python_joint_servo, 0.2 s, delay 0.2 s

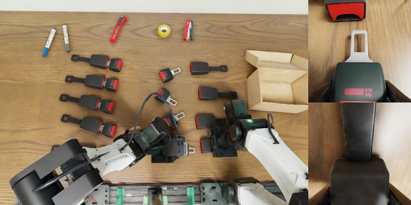R joints 4 74 31 -47 -10 90, 162 -211 22, -3 17 -98, -100 -4 2, 49. L joints -54 98 32 15 27 30, 148 -75 17, -3 -71 -71, -100 5 -1, 51. Camera 60 28 788, 33 -4 -94, -2 -100 3
right.servo_j([0.075, 1.300, 0.539, -0.821, -0.174, 1.575])
right.gripper.move(0.049)
left.servo_j([-0.951, 1.708, 0.560, 0.258, 0.465, 0.520])
left.gripper.move(0.051)

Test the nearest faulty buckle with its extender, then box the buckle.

right.gripper.move(0.006)
left.servo_j([-0.983, 1.732, 0.594, 0.278, 0.390, 0.407])
left.gripper.move(0.009)
